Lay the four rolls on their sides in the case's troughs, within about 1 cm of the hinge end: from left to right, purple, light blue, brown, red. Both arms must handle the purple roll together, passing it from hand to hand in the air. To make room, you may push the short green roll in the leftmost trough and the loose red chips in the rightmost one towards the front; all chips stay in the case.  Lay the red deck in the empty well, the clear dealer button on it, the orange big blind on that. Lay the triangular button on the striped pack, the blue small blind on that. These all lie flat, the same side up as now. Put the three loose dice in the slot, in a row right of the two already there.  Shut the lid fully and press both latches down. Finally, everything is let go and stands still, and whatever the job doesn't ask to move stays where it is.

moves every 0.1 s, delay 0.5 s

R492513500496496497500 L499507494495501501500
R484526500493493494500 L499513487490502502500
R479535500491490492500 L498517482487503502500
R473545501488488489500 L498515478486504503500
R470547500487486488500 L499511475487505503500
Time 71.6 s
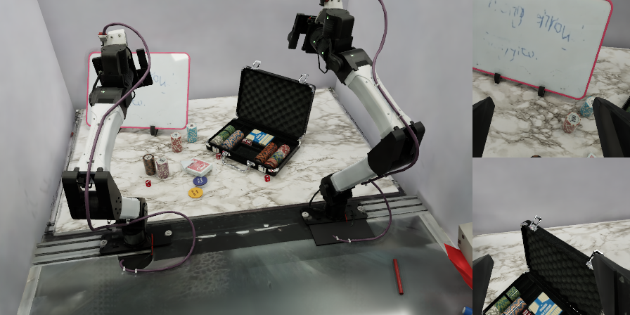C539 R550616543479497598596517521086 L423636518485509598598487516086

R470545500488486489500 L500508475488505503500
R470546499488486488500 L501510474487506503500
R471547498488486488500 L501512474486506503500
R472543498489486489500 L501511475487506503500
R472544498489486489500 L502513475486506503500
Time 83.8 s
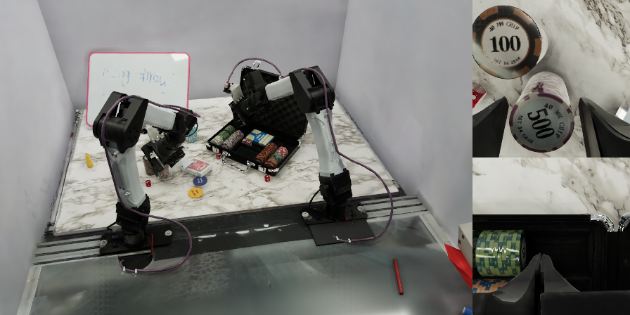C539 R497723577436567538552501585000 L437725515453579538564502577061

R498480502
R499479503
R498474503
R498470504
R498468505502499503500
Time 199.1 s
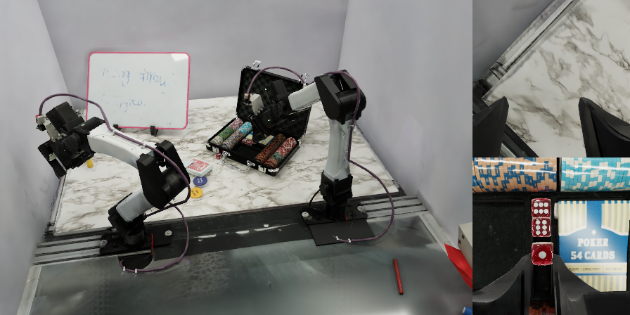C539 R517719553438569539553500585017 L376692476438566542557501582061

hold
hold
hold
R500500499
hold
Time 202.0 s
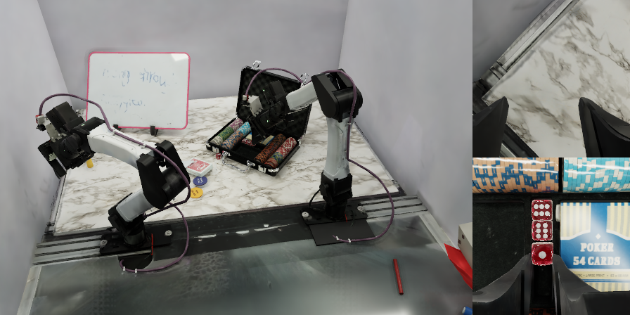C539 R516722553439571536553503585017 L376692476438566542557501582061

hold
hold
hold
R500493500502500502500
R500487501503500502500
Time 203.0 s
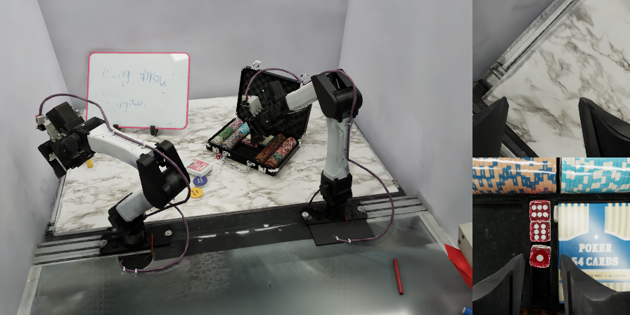C539 R516722553440571537553501585031 L376692476438566542557501582061

R484491493501525502500
R484496493500529502500
R486496494500532502500
R488495496500534502500
R489495498500536502500
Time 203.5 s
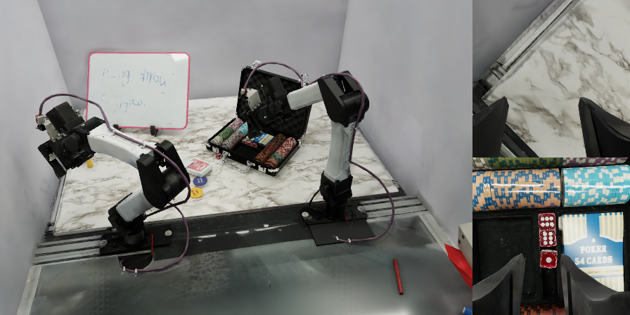C539 R512713552440565546558496581031 L376692476438566542557501582061

R488495500501536502500
R488497500500537501500
R491503498499537500500
R493506496499537499500
R494510495499536498500
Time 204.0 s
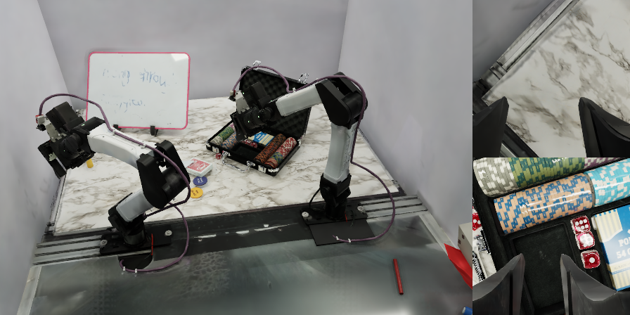C539 R503712545454565560577497563031 L376692476438566542557501582061

R496512494500536497500
R496513493500536497500
R498514492500536497500
R506510495501528496500
R510509495501526495500
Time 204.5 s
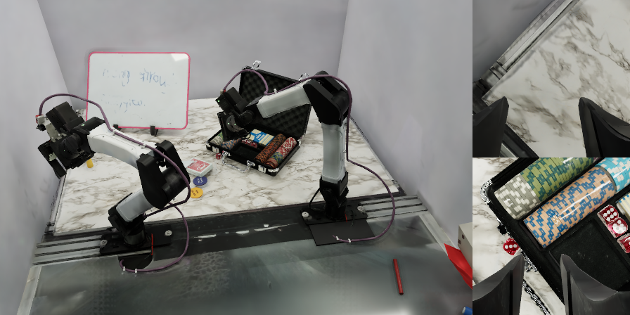C539 R493711542475564573594500533031 L376692476438566542557501582061

R513507495501524494500
R507505496501523494500
R509506496501517493500
R514506495501515492500
R516505496501514491500
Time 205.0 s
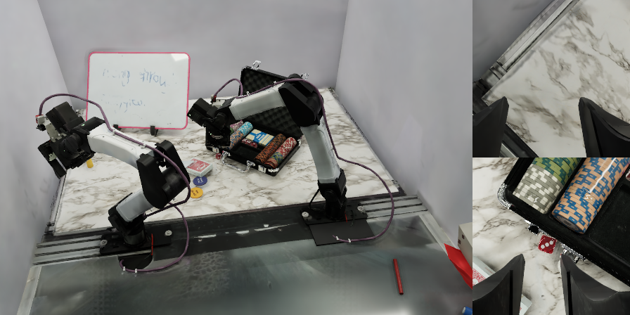C539 R485715538498566575600503500031 L376692475438566542557501582061

R512502498502513492500
R510503497502513492500
R511504496502512491500
R512503497502511491500
R514502499502508490500
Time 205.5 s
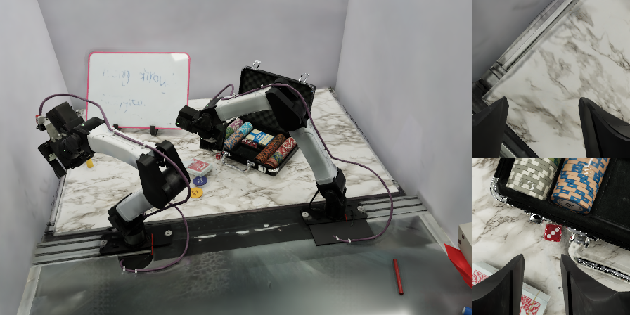C539 R482718536512567573598504480031 L376692475438566542557501582061

R517500500502506490500
R518498501503504490500
R517498502503502491500
R515498503503501491500
R514498503503501491500
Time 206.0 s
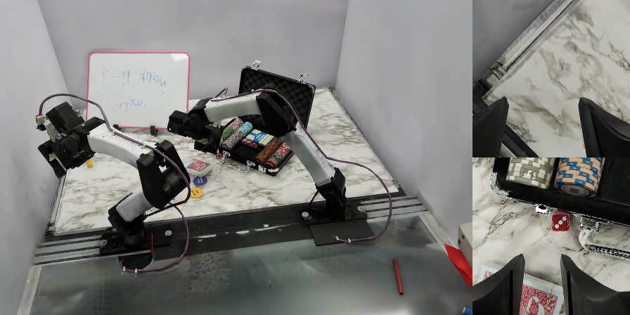C539 R479719534521568570595505468031 L376692475438566542557501582061

R513499502502501492500
R510500501501501493500
R507499500501500496500
R503499500
hold
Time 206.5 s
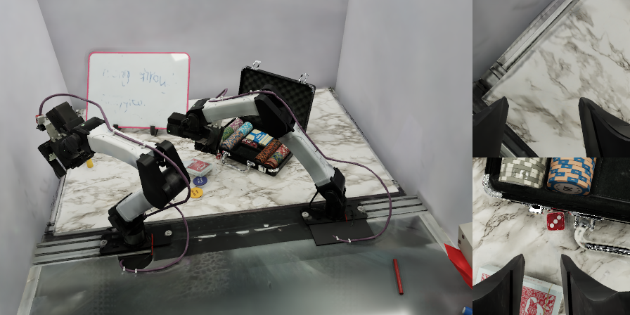C539 R480719534524567570593504464031 L376692475438566542557501582061

hold
hold
R500506501499499500494
R500511503499498500494
R500514503499497500493
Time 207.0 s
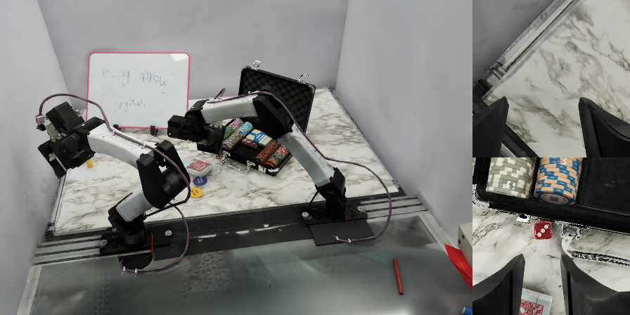C539 R483719534529564571593498464031 L376692475438566542557501582061

R500515504499497500500
R498512506500497501500
R497509507500498502500
R497507507
R498507507
R500509507
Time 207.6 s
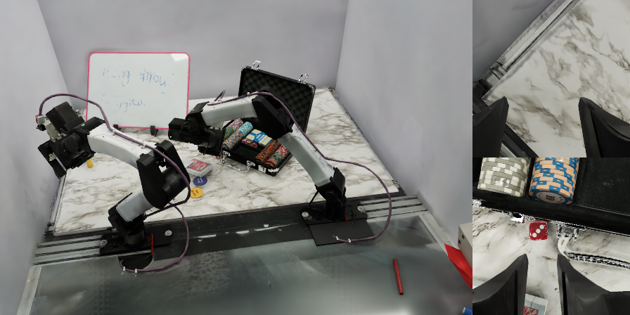C539 R484722534530563571593496465024 L376692475438566542557501582061

R501510507
R501508506
R500506505
R501505505
R502505505
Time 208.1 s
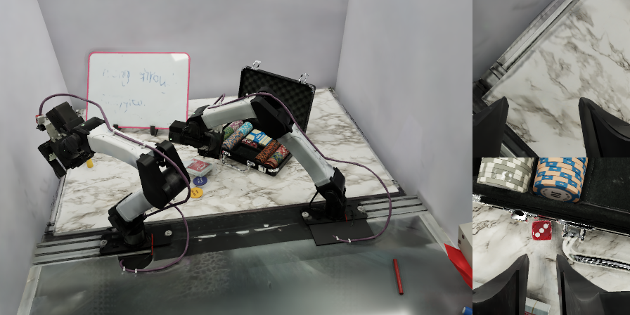C539 R483724534528563572594497467023 L376692475438566542557501582061

R502505505
R502505505
R502504504
R501503504
R500501502
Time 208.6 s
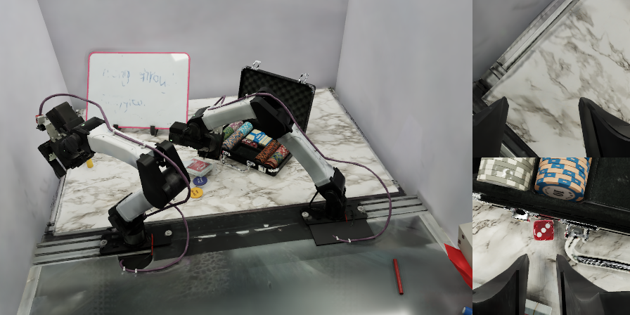C539 R483725535527563572594498467023 L376692475438566542557501582061

hold
hold
R499501498
R499501498
hold
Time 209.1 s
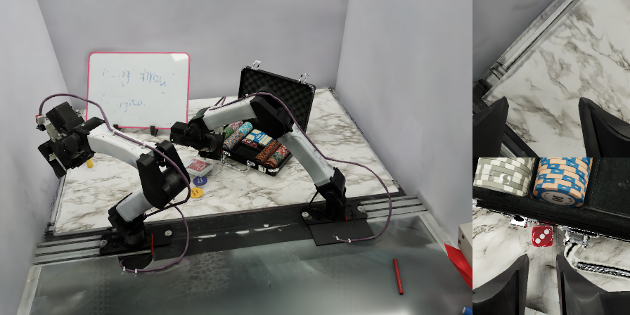C539 R484727536527563572594497467023 L376692475438566542557501582061

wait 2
R500501502
R501501505499501501500
R501501505
R502501507499502501500
R502502508
R501501507
R500501505
R499501503
R498501501
R498501501
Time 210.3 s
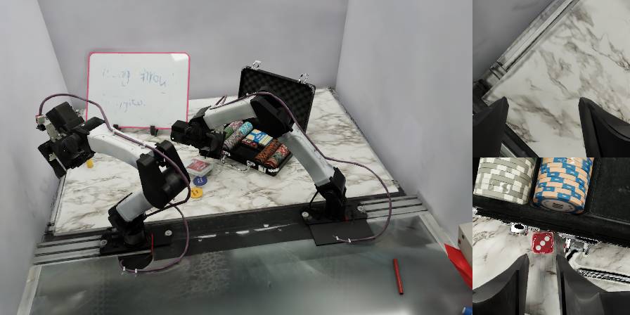C539 R484727537528563572594497466023 L376692475438566542557501582061

R498501501
R498501501
R498501501
R499501501
hold
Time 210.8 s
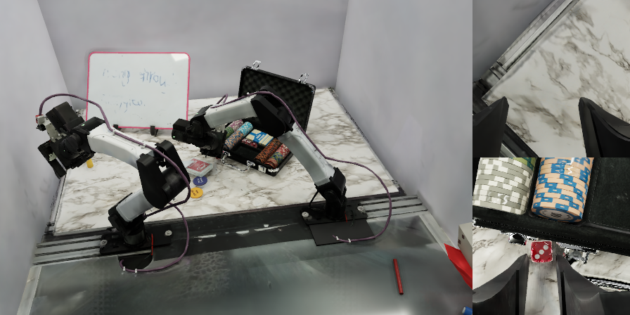C539 R485727539528564572594497466023 L376692475438566542557501582061

hold
hold
hold
hold
hold
hold
